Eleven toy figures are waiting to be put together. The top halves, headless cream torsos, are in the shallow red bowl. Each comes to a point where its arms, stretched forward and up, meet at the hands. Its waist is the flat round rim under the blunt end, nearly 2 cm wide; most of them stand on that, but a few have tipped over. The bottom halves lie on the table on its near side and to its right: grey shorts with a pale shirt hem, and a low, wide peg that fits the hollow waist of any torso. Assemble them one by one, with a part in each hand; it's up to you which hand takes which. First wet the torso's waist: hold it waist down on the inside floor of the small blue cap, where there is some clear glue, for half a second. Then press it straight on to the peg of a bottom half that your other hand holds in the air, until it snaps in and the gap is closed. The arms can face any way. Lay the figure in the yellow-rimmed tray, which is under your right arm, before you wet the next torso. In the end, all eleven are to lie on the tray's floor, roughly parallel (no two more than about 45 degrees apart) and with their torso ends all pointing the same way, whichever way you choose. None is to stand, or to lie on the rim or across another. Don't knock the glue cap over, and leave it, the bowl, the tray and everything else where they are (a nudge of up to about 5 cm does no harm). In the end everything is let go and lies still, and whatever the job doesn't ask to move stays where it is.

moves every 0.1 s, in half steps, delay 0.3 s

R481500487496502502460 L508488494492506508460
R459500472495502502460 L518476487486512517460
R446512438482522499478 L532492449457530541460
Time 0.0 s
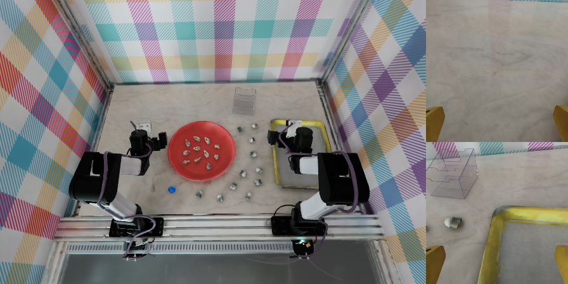C559 R572711396487546588599509509093 L427715395496551586600498506093

R445518411473542499500 L546506421433546560479
R436530386461550500500 L551510414428556569488
R435544369451554502500 L549514413428562569500
R431540369449552503500 L542510418433566565500
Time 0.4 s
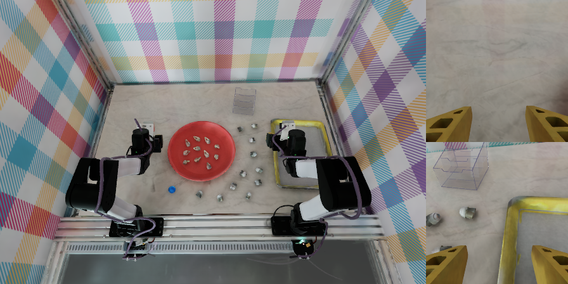C559 R562712391487550586599510510053 L431714391498560580600506497040

R424516383457552502500 L541496425439568560500
R418496399465554500500 L546494431442574552500
R419502400464554494500 L548506431440578546500
R426508402468554486500 L551516427436582539500
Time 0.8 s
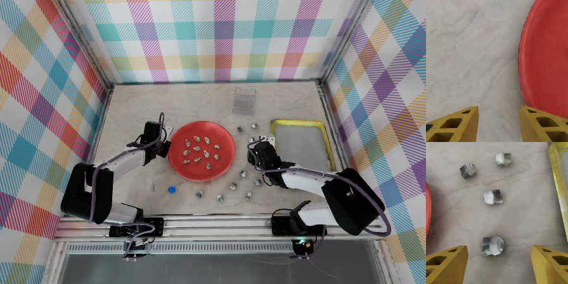C559 R542717371493568573599513498053 L441714383500581559588528461034

R428502403473552484500 L558514424437586530500
R424494407477550484500 L569510432444584521500
R420490409479548483500 L574506441451582513500
R411494408479542487500 L564516447458570510500
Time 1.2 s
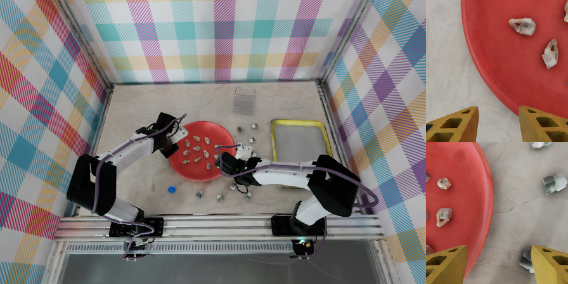C559 R517717356500581559597514482053 L451712377500592538561530426034

R403500405478536490500 L553524452464560507500
R414504415482528493500 L529534457472542506500
R425508430486520493500 L513536466477526503500
R474520457491516489500 L504524474484516503500
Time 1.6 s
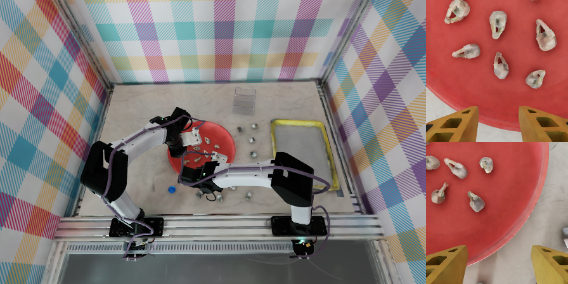C559 R493716342506587550593513466053 L462714373504598520528518406034

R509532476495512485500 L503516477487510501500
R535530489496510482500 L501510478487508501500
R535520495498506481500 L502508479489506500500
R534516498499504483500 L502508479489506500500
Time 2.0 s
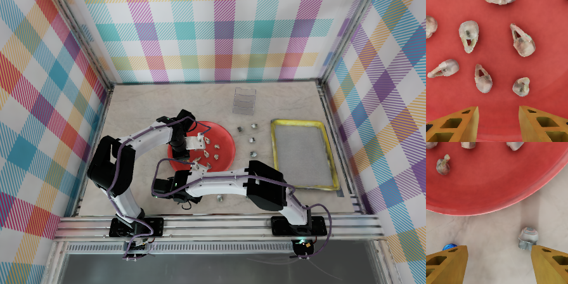C559 R475717333504590543590516458053 L465718371504599513516512402034

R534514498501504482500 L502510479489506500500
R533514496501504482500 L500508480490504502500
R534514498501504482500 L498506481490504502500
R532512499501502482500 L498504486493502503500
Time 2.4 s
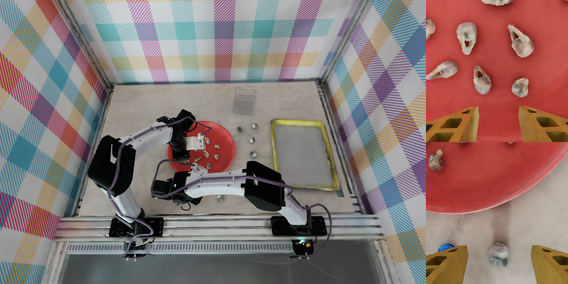C559 R475718332505591542589516457053 L465718371505599513515512402034

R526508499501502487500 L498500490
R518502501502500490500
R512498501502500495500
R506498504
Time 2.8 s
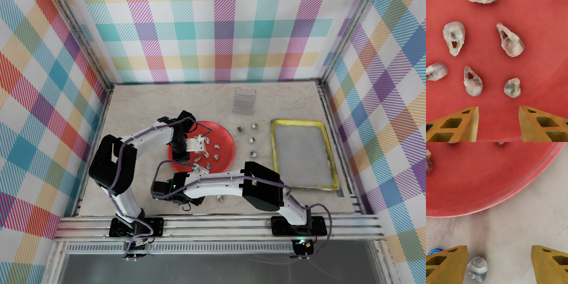C559 R478720332509591541589511455053 L465719369504600508513508401034

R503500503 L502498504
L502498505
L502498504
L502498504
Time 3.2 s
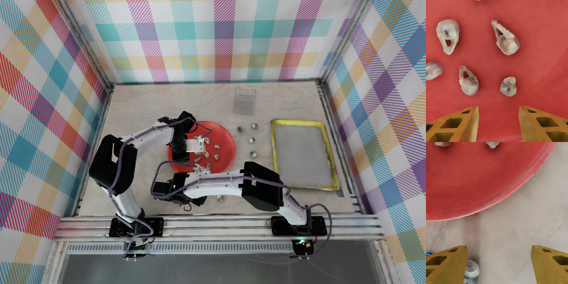C559 R480720331512590541589508455053 L465719368504600507513507401034

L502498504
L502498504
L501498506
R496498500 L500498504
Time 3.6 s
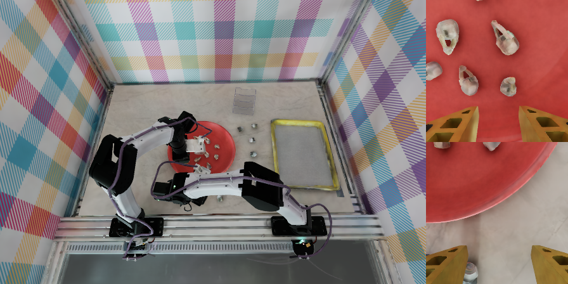C559 R480720332513590542589508455053 L465719368504600507513507401034

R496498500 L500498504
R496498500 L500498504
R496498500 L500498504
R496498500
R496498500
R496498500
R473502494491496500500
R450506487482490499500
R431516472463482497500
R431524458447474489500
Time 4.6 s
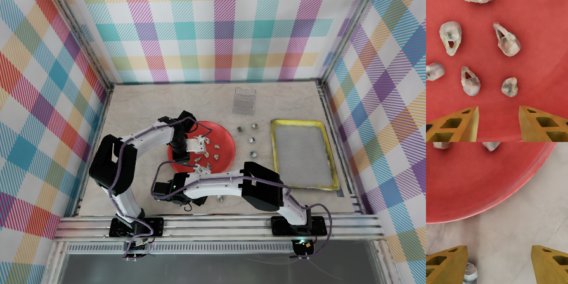C559 R480720332513590542589508455053 L465719368504600508513507401034

R444518462452476491500
R455508472463480495500
R486500482476488495500
R499498487482492495500
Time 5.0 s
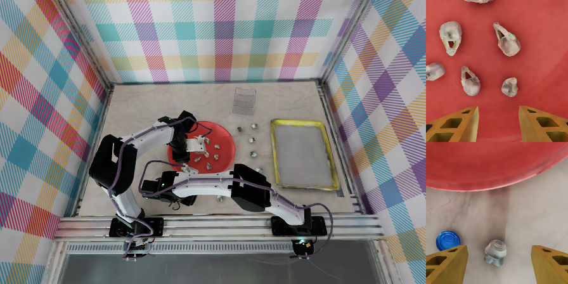C559 R467722329508594532592505461053 L465719368504600508513507401034

R507500490487494495500
R506502493489496496500
R505502496490496498500
R503502497490498498500
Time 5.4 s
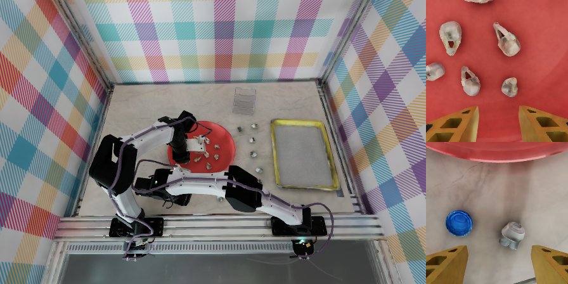C559 R462723327508597524594501465053 L465719368504600508513507401034

R503500497492498497500
hold
hold
hold
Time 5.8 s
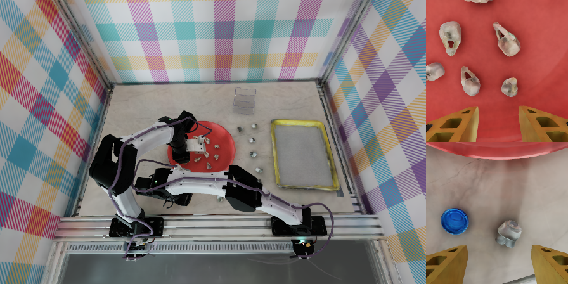C559 R463723326508597521594499466053 L465719368504600508513507401034

hold
hold
hold
R501512502503516503500 L501506497
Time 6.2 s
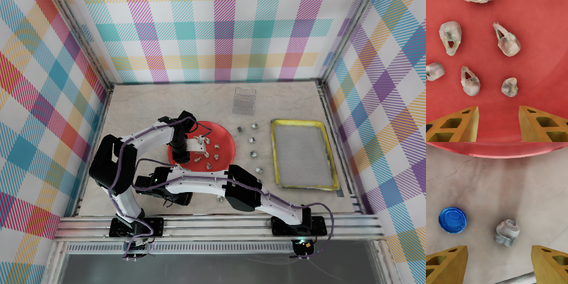C559 R463723326509598519594498467053 L465719368504600508513507401034

R505522502507534506500 L501512497498502501500
R508534503509538505500 L500522496496506502500
R510544502510538502500 L502528495495508502500
R503540503510526502500 L501530493495508502500
R502538504507518501500 L500530491495508502500
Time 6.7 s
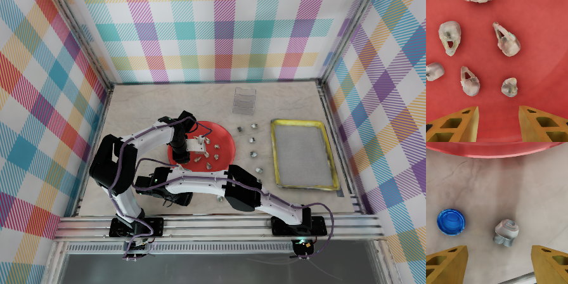C559 R464724326510598519592498462053 L465719368504600507513506401034

R500528504507512501500 L500532489495506502500
R500522504507508501500 L496534486493506503500
R497518503507506501500 L495534485491504504500
R497514503507506501500 L495532483491504504500
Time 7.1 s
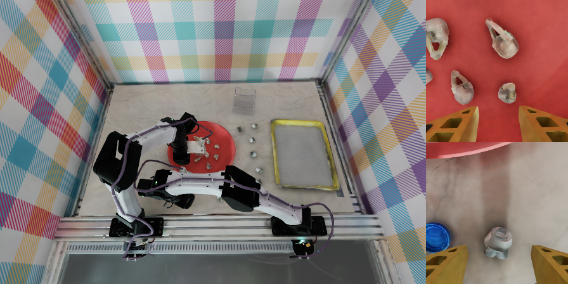C559 R465728326514597518588497452053 L465723368502600504511504401034

R498512505507506501500 L495526485493504503500
R498510505508506503500 L496520486494504501500
R495506504508504503500 L496514486
R497506503506504504500 L499512487
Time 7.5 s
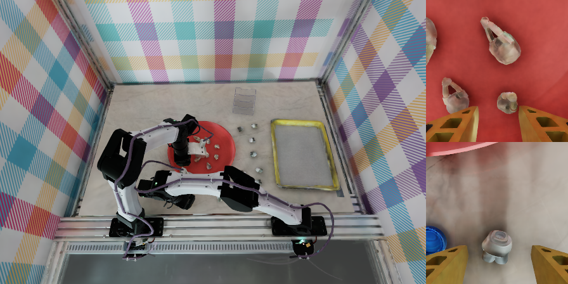C559 R466730325515597518587496451053 L465727367500600501511501401034

R498502505505502502500 L499512487
L499512487
R498496501 L499512487
L499510487
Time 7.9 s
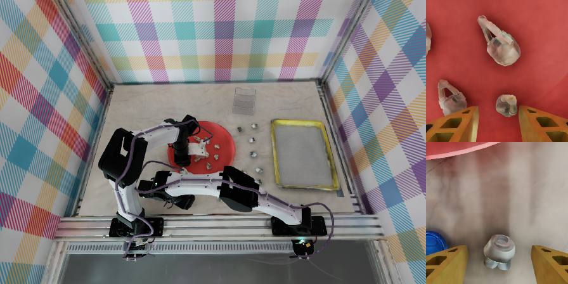C559 R465731326515597520586498449053 L464727367500600500510500401034

L500508489
L502504495
R499496498 L503502497
R499496498
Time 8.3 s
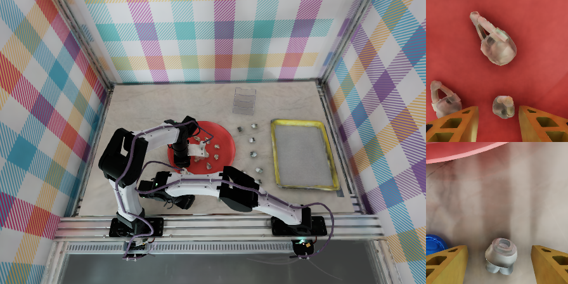C559 R465731327514597521586499449053 L464728366499600499509499400034

R499496498
R499496498
R499496498
R499496498
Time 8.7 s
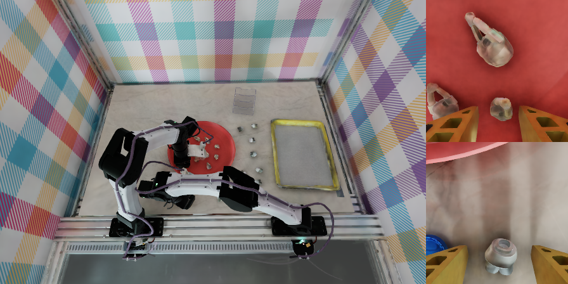C559 R465731327514597521586499449053 L464729366500600499509499400034

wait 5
R500498500498500501460 L499500498501500502467
R500496500498500501460 L499500498501500502467
R500498500498500501466 L500498500500500500484
R500498500498500501477 L500498500500500500484
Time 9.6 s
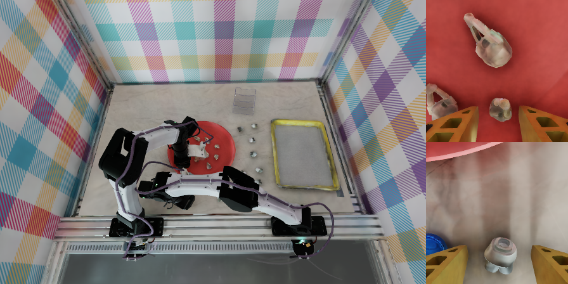C559 R465731327514597521586499449043 L464729366500600499509499400025

R500498500498500501477 L500498500501500502484
R500498500498500501477
hold
hold
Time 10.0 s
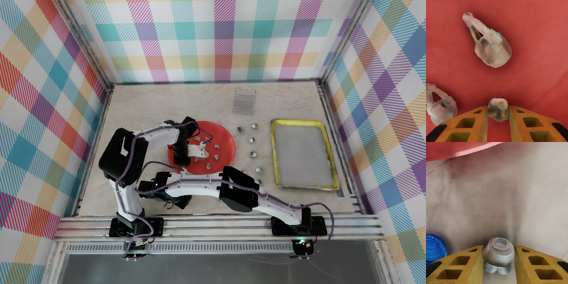C559 R465731327514597521586499449023 L464729366500600499509499400017

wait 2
R515480504 L502476505507500497490
R531464510 L506452513514500492490
R550424524503488507490 L495416489507480495490
R555388539506478519490 L482382464498460501490
R530390559517444534490 L470390432496420502490
R497408573529412546490 L462414414496386500490
